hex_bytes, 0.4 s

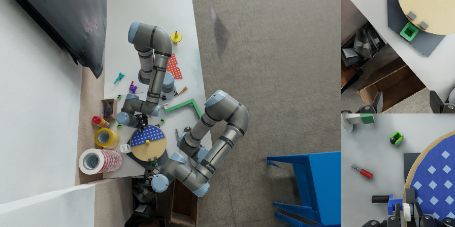R -199 1315 273, 25 96 8, 27 0 -96, 22. L -48 1158 -83, 0 100 1, 58 -1 82, 66. Camera 1429, 0 96 26, 100 0 0

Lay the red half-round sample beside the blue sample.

806804639800800800BEE8008008008008008003E2
